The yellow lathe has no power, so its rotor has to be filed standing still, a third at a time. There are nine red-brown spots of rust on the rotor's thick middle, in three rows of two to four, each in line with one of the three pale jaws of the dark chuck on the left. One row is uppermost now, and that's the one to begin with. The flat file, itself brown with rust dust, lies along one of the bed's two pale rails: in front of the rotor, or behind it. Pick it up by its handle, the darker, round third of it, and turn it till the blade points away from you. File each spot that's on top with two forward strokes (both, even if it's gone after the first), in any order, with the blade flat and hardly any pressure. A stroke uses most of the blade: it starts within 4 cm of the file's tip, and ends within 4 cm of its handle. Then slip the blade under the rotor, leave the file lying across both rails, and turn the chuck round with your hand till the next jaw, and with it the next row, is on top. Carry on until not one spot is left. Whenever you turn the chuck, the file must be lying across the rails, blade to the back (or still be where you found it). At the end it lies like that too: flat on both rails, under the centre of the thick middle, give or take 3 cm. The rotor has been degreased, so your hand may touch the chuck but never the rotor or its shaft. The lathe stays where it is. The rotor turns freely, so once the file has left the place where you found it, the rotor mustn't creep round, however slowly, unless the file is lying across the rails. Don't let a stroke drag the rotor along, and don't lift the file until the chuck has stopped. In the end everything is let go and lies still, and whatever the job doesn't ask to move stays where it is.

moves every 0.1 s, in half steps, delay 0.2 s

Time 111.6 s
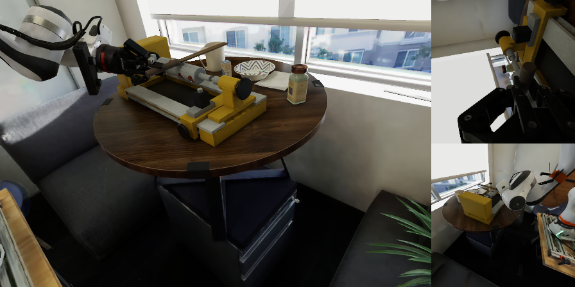C538 R457555411595522478482597519020e366460340

R419478429
R408486418
R404492413
R405496410
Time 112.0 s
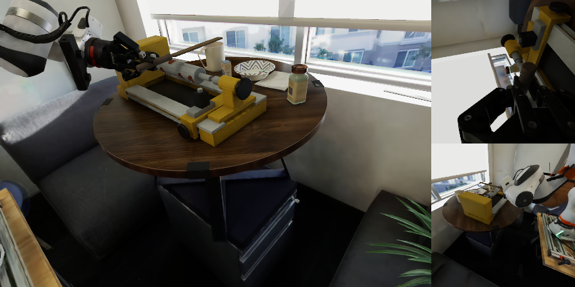C538 R451550405595523478481596519020e363457332

R407500410
R409502409
R409506411
R412510412506500500490
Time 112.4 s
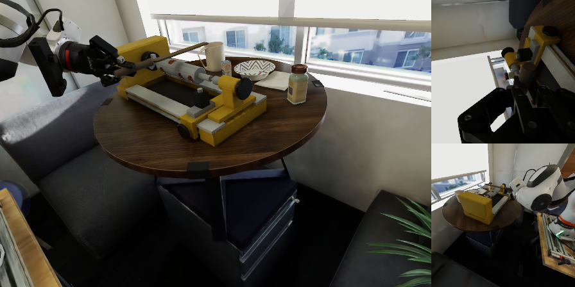C538 R440550395595523478480597517020e358454323

R416524417506500500490
R423534423508500499490
R446542444509500501490
R467544464509502501490
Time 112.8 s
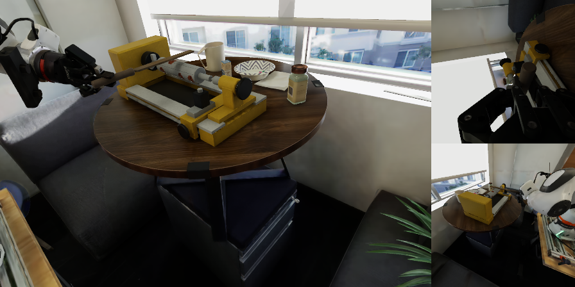C538 R430552385595523478480597517020e354453315

R484536481509502501490
R491534493507502502490
R497534503507502502490
R504534511507502502490
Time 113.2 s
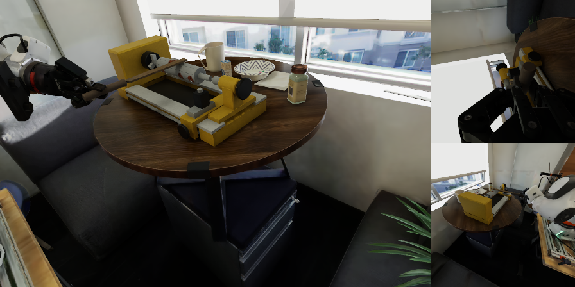C538 R427556381595523479480596518020e353453314

R522534528507502502490
R539532545505502502490
R556532560506502504490
R565534569506502504490
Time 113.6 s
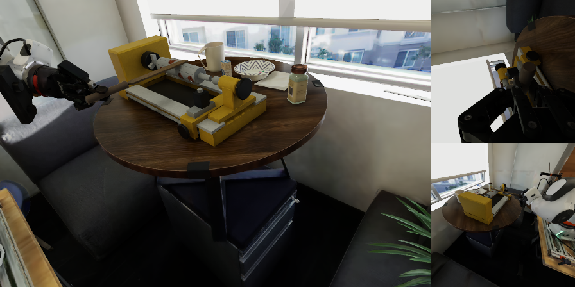C538 R429558384595523479481596519020e355453318

R569532574504502505490
R570530576
R570526576
R568524576
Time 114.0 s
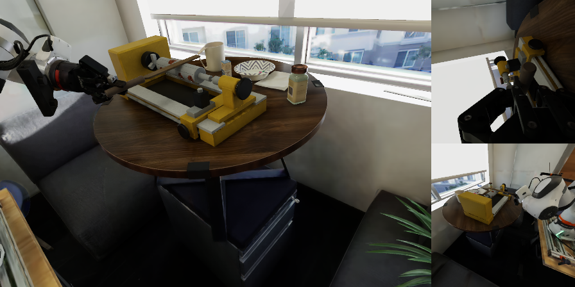C538 R439558393595523479481596520020e359455327

R568522576
R566520577
R562520570
R556520566
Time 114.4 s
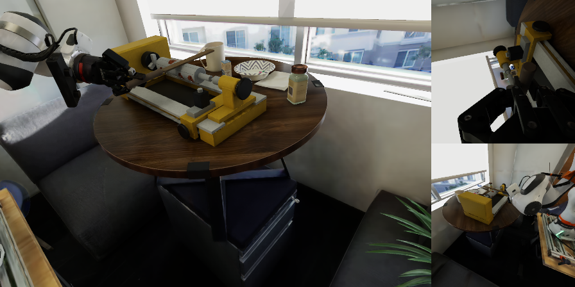C538 R449558402595523479481596520020e364457335

R541518551
R529518540
R511494524
R499472513
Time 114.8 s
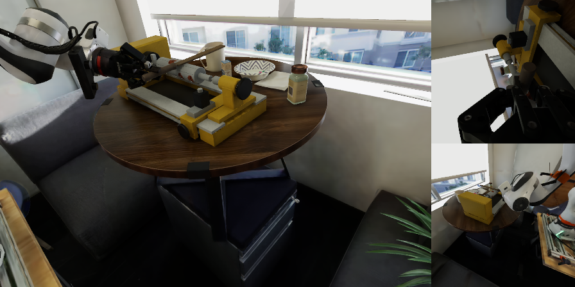C538 R456558409595523478481596520020e367459340

R470464495
R443462475501498502490
R423466461
R402478446
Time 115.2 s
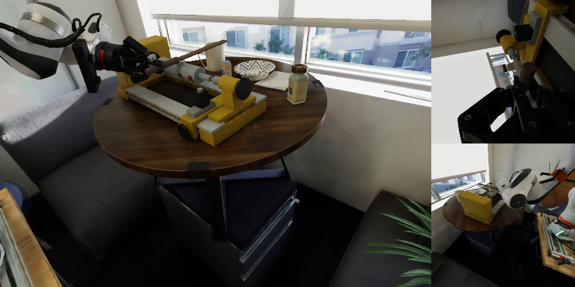C538 R457553411595523478481596520020e366459338

R393486439
R390492433
R416496445
R417500442
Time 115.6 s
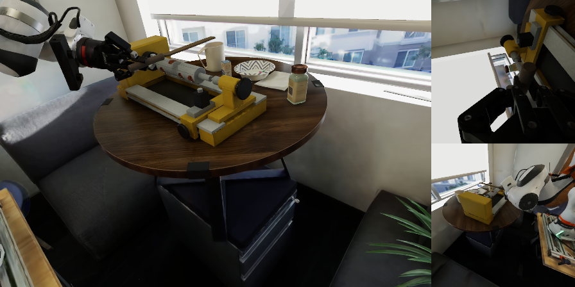C538 R445550406595523479481596519020e361456332

R415502441
R404504436
R421504447
R419502446
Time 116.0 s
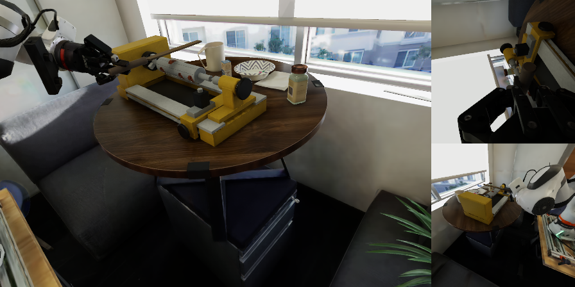C538 R435550400595523478480597517020e357454326

R417500442
R412500440
R426500447
R435500448
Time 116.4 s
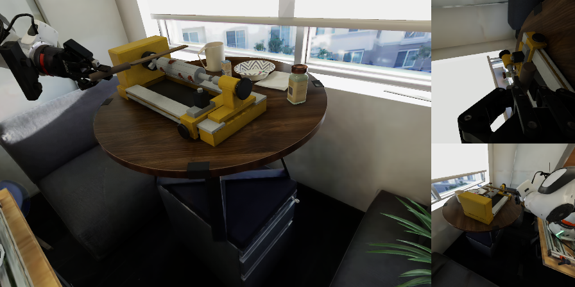C538 R424550395595523478480597517020e354453321

R448502449506502500490
R454504449506502500490
R464504458506502500490
R479508474506502500490
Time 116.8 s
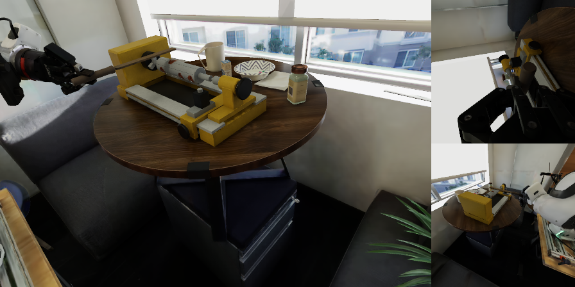C538 R417550390595523479480597517020e352453316

R490510487506502500490
R498512494506502500490
R501516497506502500490
R505518502
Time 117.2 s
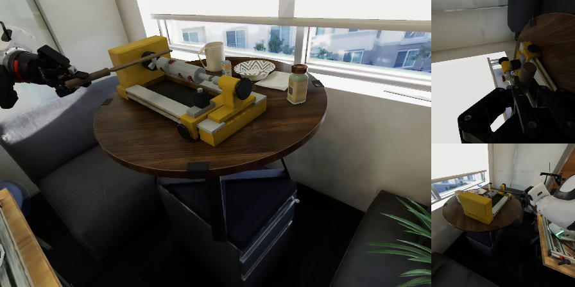C538 R416550388595523479480597517020e351453315

R508520505
R510522509
R508520510
R505518509
R501516508
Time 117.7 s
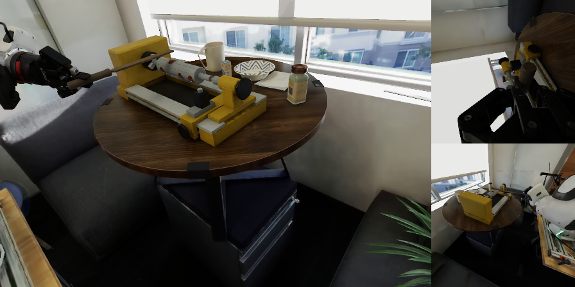C538 R417551388595522479481597517020e352453316

R501514508
R500514506
R500514506
R500514504
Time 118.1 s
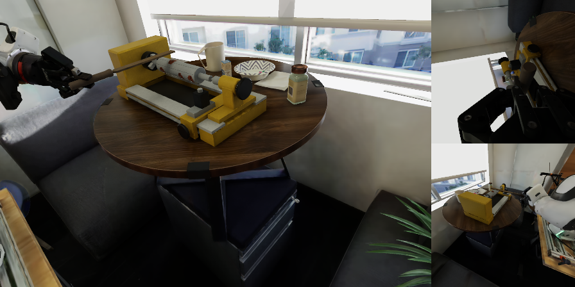C538 R418551389595523478481597518020e352453317

R501512504
R501506504
hold
hold
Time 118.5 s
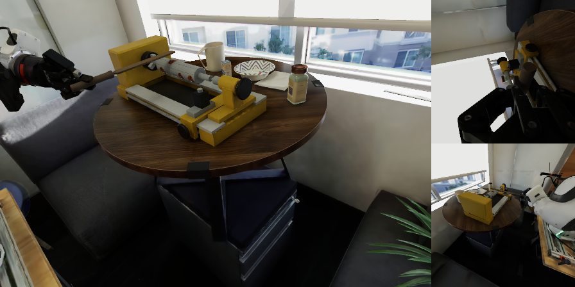C538 R418553389595523479481596520020e352453318

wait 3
R499516498
R502532499
R503540501
R504542500
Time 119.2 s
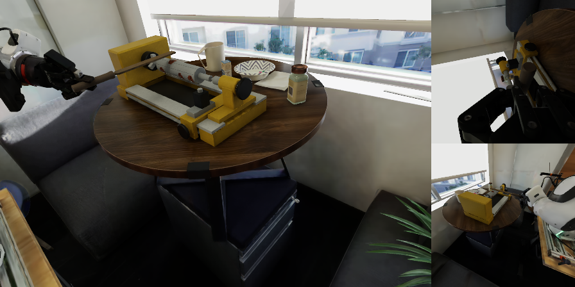C538 R418554390595524479480596520020e353453319

R508536505
R513528510
R527522526
R539522539
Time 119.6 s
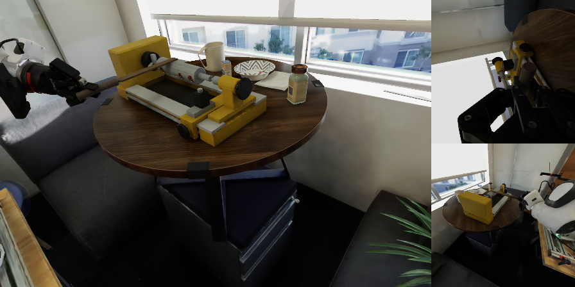C538 R419559390595523479481596520020e354454324

R553520554
R563520563
R567518568
R568516570495502504490
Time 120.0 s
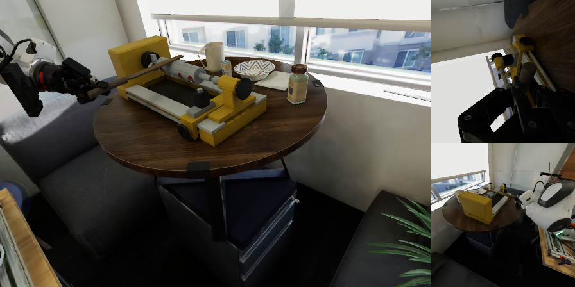C538 R425560396595523480482596522020e357455329

R566512571493502503490
R564510572493500503490
R565508573493500503490
R563508574493500505490
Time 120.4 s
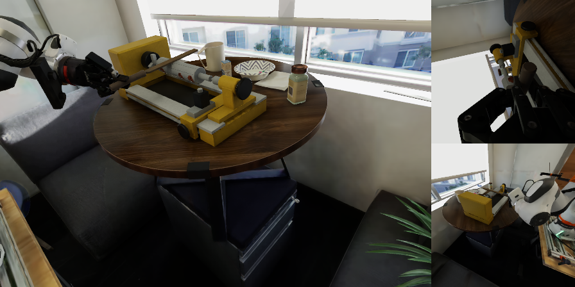C538 R436560406595523479482596523020e361458337

R558508567493500505490
R553508563493500505490
R539508549493498503490
R528506539493498503490
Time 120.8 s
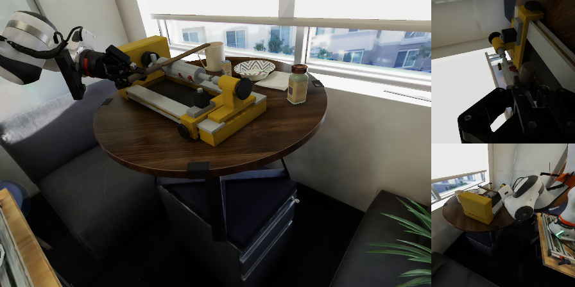C538 R446559415595523479482596523020e365461343

R511486522494498502490
R497464510494498502490
R473454485494498502490
R451450461494498502490
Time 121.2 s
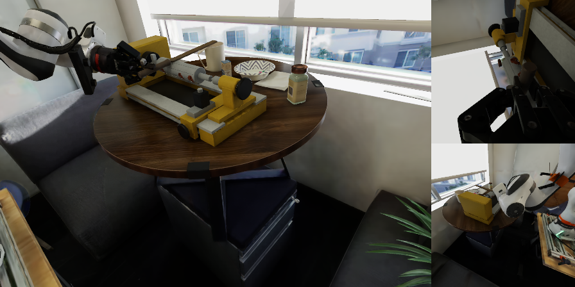C538 R450558419595523479482596522020e367462345

R435450444495500504490
R417460425495500504490
R408468411494500502490
R405474406494500500490
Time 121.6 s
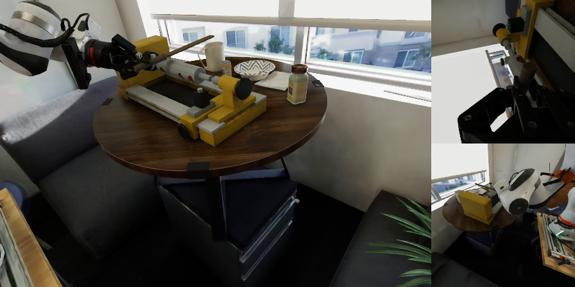C538 R445553417595524479481596522020e364460340

R404480402
R406484401
R410486402
R413492403
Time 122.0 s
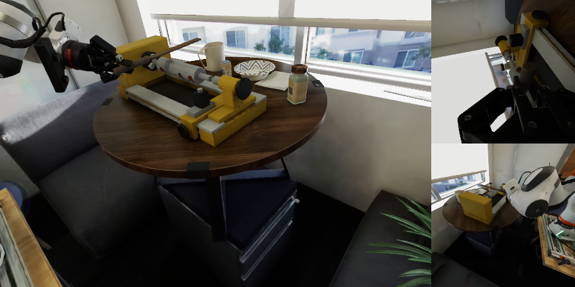C538 R434552407595524479480596520020e359456332

R415496404
R420508409
R426518415
R447524437501502497490
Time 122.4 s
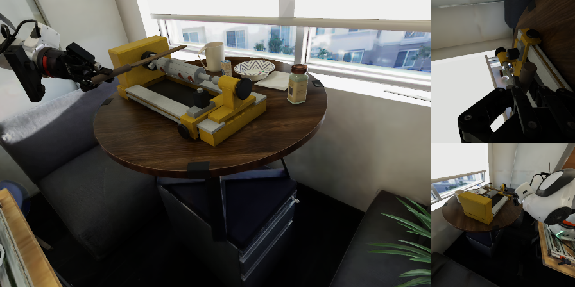C538 R424553397595525479479596519020e355454325

R468528457502502499490
R485520473
R492518484
R499518496
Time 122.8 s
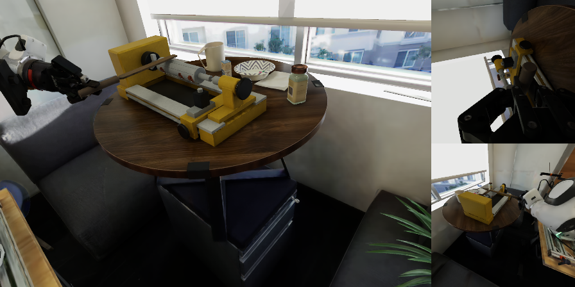C538 R419558391595525480479596520020e353454322

R505520502
R523520521
R539520539
R555518554
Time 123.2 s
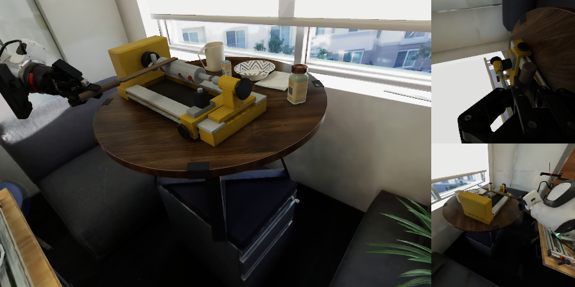C538 R419559391595525480480596521020e354454325

R565520563
R567518568
R569516572
R567512573
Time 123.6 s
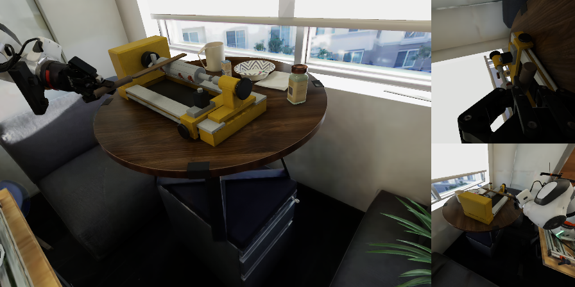C538 R428560399595524480480595522020e358456331

R565510573494500502490
R562508572495500504490
R562508572493500505490
R558506567493500505490
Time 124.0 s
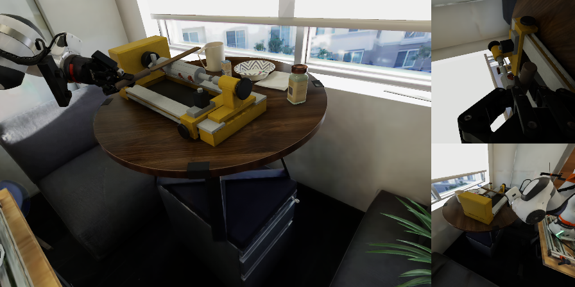C538 R439560409595524480481595524020e362459339

R553508563493500503490
R539508549493500503490
R525506537493498503490
R508484521493498503490
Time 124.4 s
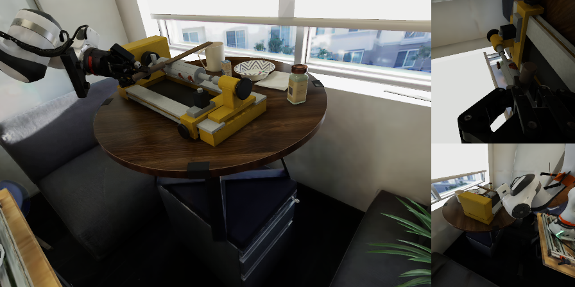C538 R448559417595524479481595524020e366461344

R495462508494498502490
R471452481494498502490
R451448457494498500490
R438450440492500501490
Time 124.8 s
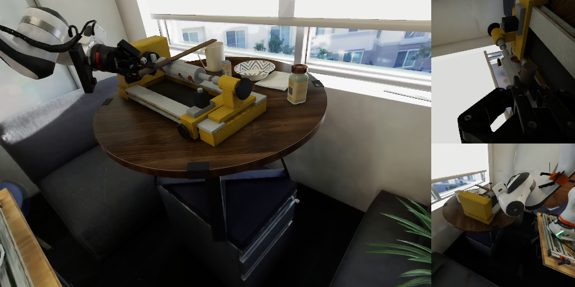C538 R450557420595524479481596523020e366462344

R422460421492500501490
R413468409494500500490
R409474404494500500490
R408480401
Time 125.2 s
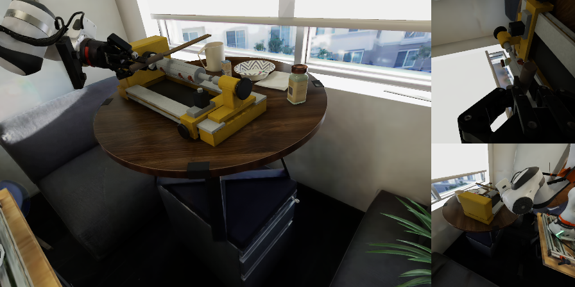C538 R443553414595524479480596522020e363458338

R409484398
R411486399
R414486396
R416486395
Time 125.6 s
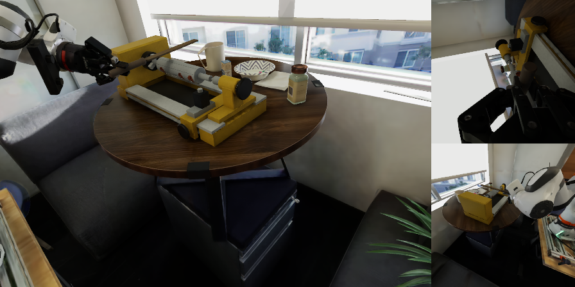C538 R432552403595525479479596519020e358455329

R422484399
R424484399
R426486398
R429486399
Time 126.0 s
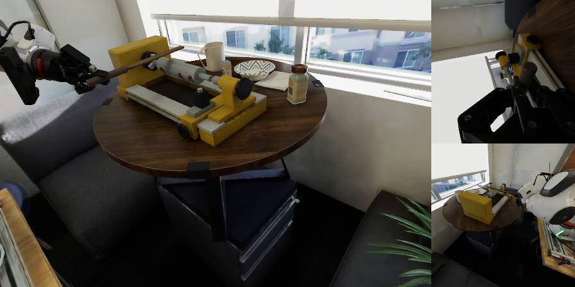C538 R423552392595525479479596519020e353453319

R432500402
R434514403
R442524411
R459544428
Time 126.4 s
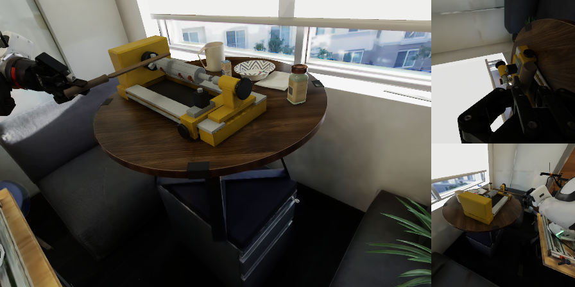C538 R414554382595525479479596519020e350453311

R474560444503502497490
R485570456
R498586477504502499490
R509592495
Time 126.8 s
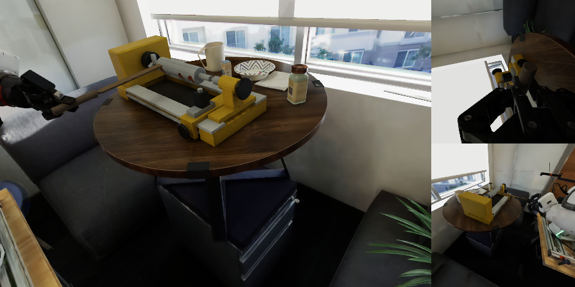C538 R410562374595525480480596521020e349453312

R517586506502500499490
R538566526
R554544545
R562526555
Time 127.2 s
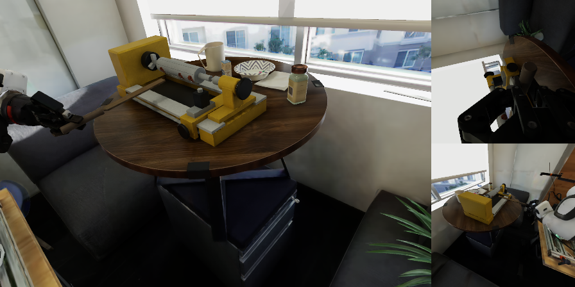C538 R411573374595525481479595522020e352454323

R567516562
R568510564
R563508563
R564506565
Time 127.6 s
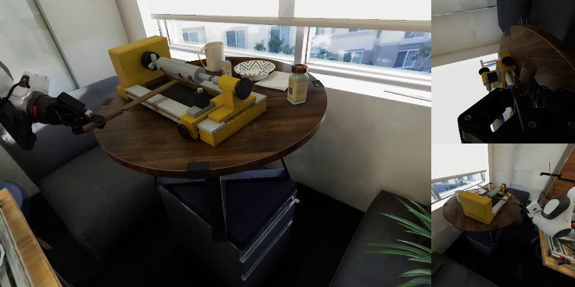C538 R421576382595525481480595523020e357456333

R567506566494502502490
R564506565494502502490
R560506560493502503490
R553508553493502503490
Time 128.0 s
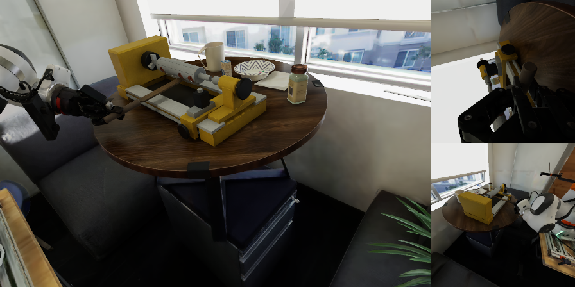C538 R431576392595525481480595525020e362459339

R543508545493500503490
R533508536494500502490
R527506530494500502490
R520504524494500502490
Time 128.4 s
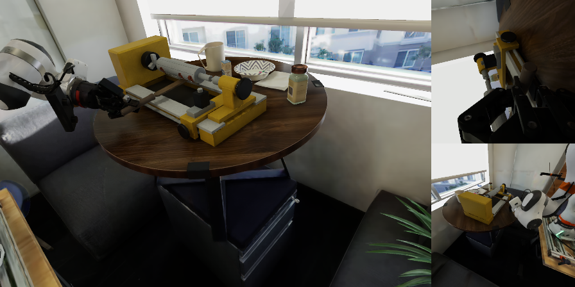C538 R439576399595525480480595524020e365461344

R514504520494500502490
R513506516491498504490
R510508515490498506490
R511510513488498507490
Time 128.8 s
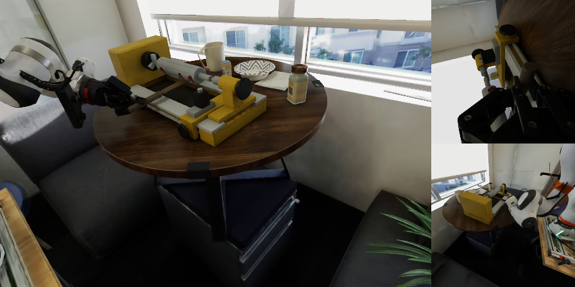C538 R441577402594526479479595524020e367462346

R511510513488498509490
R508508510490498506490
R505506507491498505490
R501504504493498503490
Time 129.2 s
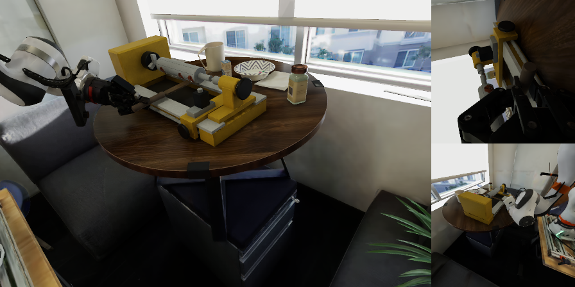C538 R443578404594528479477595521020e368463347

R499502503493498503490
R498502501494500502490
hold
hold
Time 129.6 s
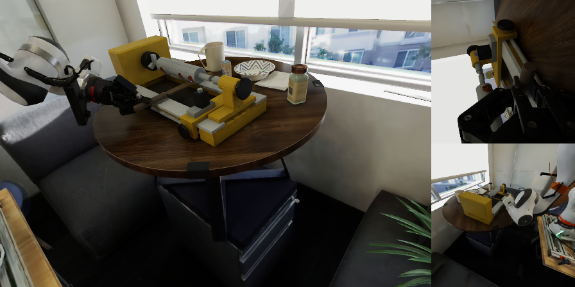C538 R444578404594528479476595520020e369463347

hold
hold
hold
hold
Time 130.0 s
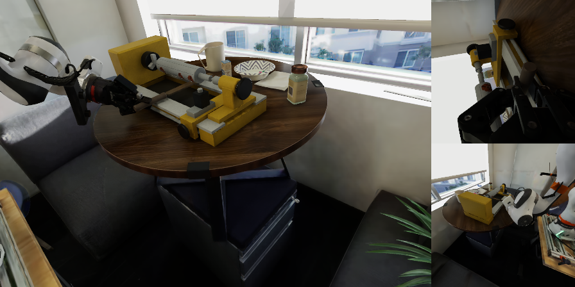C538 R444578405594528479475595518020e369463347

hold
R497500497500500500540
R497498499500500500540
R496494500500500500540
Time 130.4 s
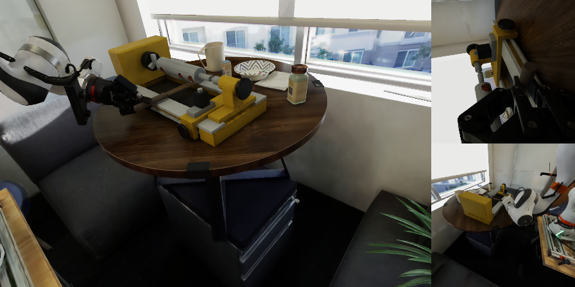C538 R444578405594528479475595518020e369463347

R493492498500500500540
R482484498499496503540
R472476500498492505539
R452460504498484511529
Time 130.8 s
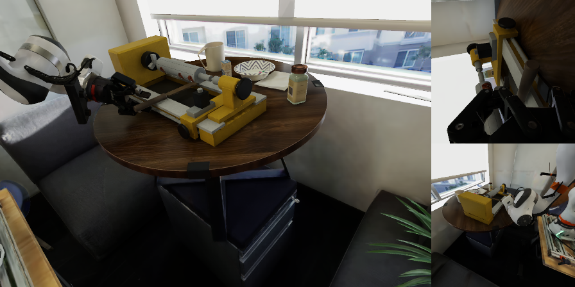C538 R444578405594528479475595519060e368463346

R436446506498476516519
R437438509497466520509
R444436511498458522500
R459440511497454525500
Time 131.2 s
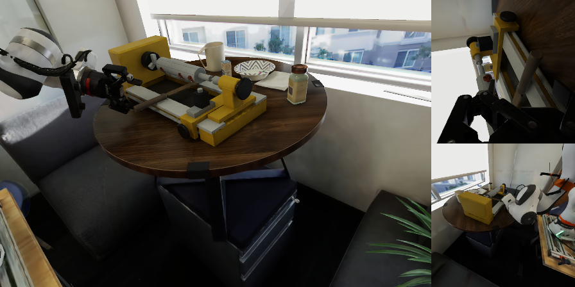C538 R439572410593534487468594516089e365460340

R473446515497452525500
R487452516497450525500
R494458517497450525500
R496464519497452525500
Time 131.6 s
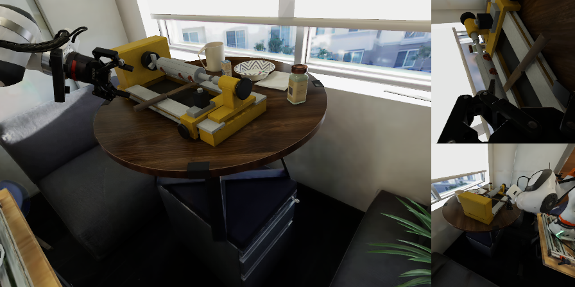C538 R434564416588546506453588507089e359455325

R495466519494452524500
R496470523494452524500
R495472526496452523500
R497472531496452523500
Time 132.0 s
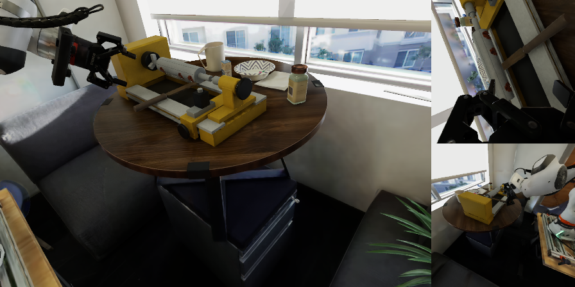C538 R435558421577558525441581494089e358453315

R500470534496452523500
R501472536496452523500
R500474539497452525500
R499482535497460520500
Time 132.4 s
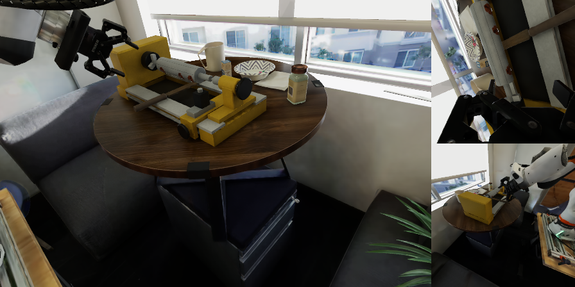C538 R435553427561567541435573478089e359453312

R499492530496466519500
R494502528497470514500
R487508527495472515500
R482512520496474512500
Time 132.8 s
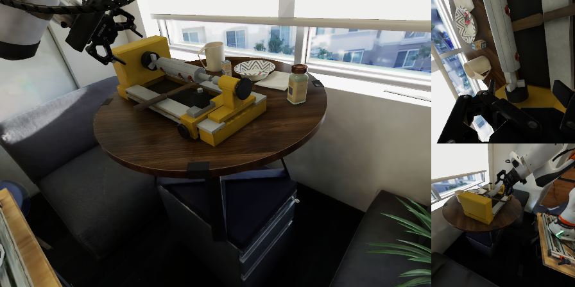C538 R437547432547572551433566467089e362453311

R481512516496476512500
R481512512497480510500
R483510511497480510500
R483504511497482510500
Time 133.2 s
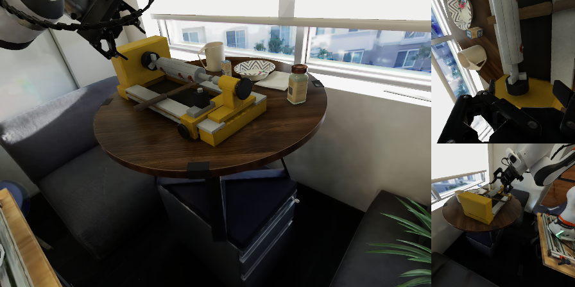C538 R437547435537575555433562459089e366453310

R483498511497482510500
R484496515496480512500
R483494517497476514500
R482494520497474514500
